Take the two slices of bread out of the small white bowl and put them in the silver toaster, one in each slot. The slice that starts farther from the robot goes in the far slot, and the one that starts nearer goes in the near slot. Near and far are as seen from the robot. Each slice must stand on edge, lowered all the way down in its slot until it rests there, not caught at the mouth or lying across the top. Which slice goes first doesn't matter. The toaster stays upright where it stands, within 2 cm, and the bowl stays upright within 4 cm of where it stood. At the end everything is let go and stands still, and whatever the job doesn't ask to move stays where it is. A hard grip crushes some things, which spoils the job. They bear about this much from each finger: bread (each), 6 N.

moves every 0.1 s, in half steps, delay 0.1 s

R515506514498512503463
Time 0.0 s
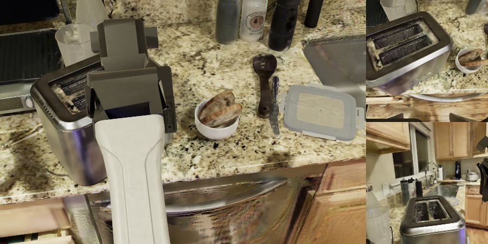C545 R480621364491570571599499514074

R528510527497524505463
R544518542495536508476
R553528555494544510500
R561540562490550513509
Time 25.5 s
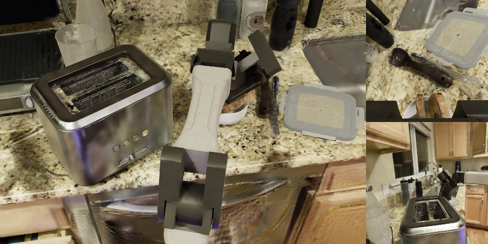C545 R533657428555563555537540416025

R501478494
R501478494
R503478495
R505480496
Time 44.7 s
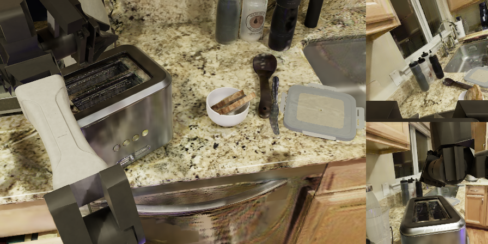C545 R466604413573502568563538432025

R499504502
R499504502
R498504503
R498504503
R499502502
R499502502
hold
R499504502
R499502502500500500495
R499502502500500500495
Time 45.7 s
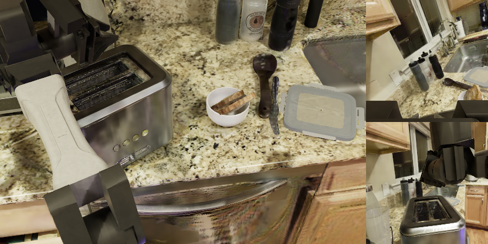C545 R467604413573502568563537432024

R499502502500500500495
R499502502500500500495
R499502502500500500495
hold
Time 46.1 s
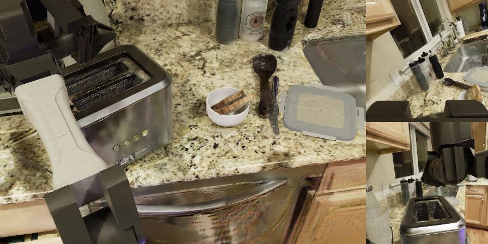C545 R467604413573502568563537432011

hold
hold
hold
hold
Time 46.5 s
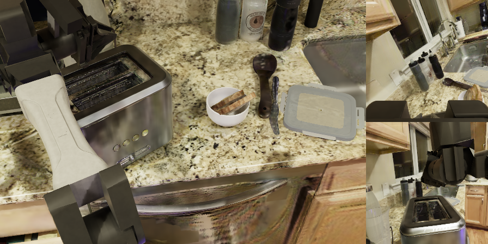C545 R466605413573502568563537432014

hold
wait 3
R500500500500500500511
R500500500500500500511
R500500500500500500507
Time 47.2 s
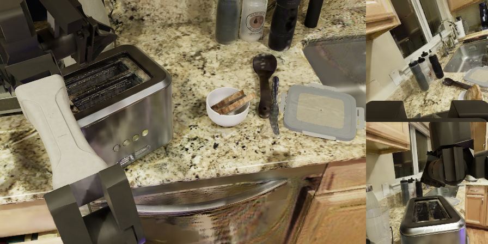C545 R466605413573502568563537432022

hold
hold
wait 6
R500500500500500500485
R500500500500500500485
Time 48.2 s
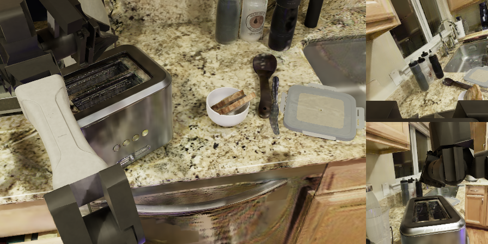C545 R466605413573502568563537432020

R500500500500500500495
R500500500500500500507
hold
hold
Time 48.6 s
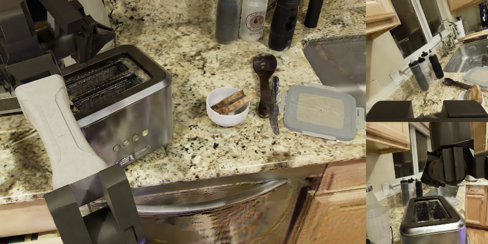C545 R466605413573502568563537432009

hold
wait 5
R523520505490494496526
R545538511482490496526
R563558513471484494514
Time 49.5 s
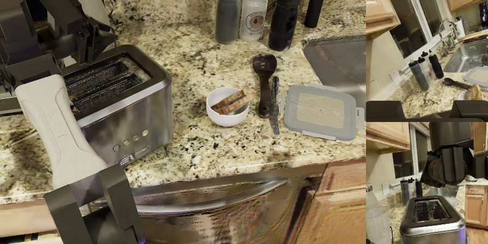C545 R467606413573502569563537432029

R555544506474486496500
R557530496479484503500
R554518489485480509500
R563524485483478513500
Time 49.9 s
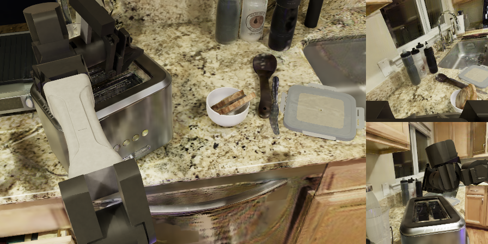C545 R477616417571510570566526430035

R574530487482478517500
R579534491482480522500
R572540491481478526500
R563544490484476530500
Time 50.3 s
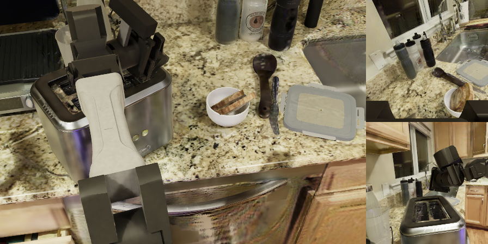C545 R491622418566521572568526431035

R558546487484476533500
R557544484487478536500
R529526483490482527500
R528524482492482528500
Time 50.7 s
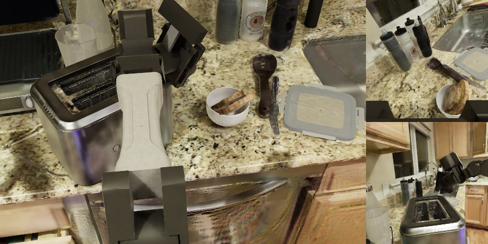C545 R505630419558534573567531432035

R532526482493482531500
R546534484490482534500
R539528479492488528500
R542534482492488528500
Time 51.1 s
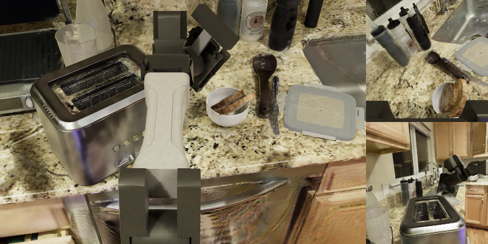C545 R514634420550543575565538434035

R536540487491486530500
R540550492490484534500
R530546493490488527500
R538552496492488528500
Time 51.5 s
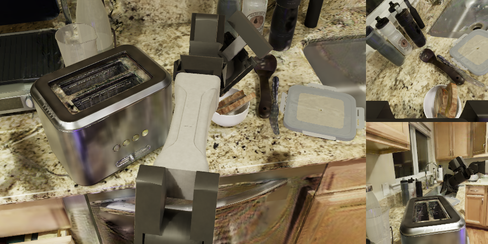C545 R524637419543550575561545435035

R536550499494486529500
R536544503495484530500
R532536501497488527500
R526532500498490522500
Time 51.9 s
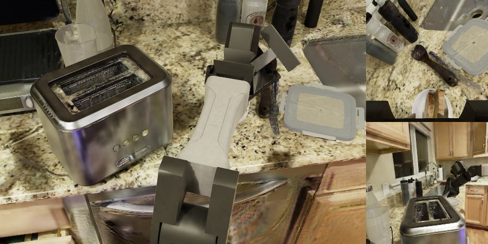C545 R533645419536556575557550435035

R513526499498490518500
R509520501498490515500
R505518503499490513500
R503514502500490512500
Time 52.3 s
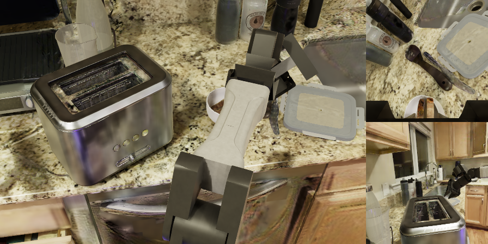C545 R539648420531559575554554435035

R509516496498494511500
R509514496498494511500
R508512498499494509500
R507512497497494508500
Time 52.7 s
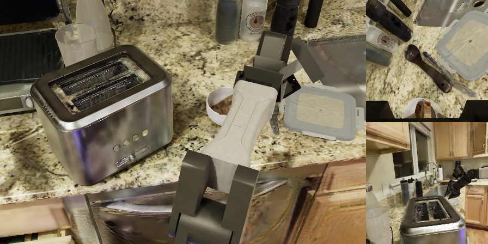C545 R541650420528559575553556436035

R500512496497496508500
R498510496499496506500
R494508494497496505500
R494508494497496505500
